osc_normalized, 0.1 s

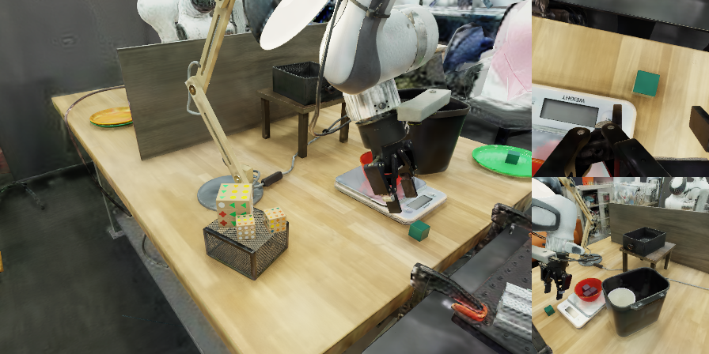R 313 34 66, -45 -7 -89, -17 98 1, 64. Camera 27 563 433, 70 -52 -49, -61 -79 -2

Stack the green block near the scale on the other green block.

[0.003, -0.002, 0.000, 0.003, -0.005, 0.002, -0.45]
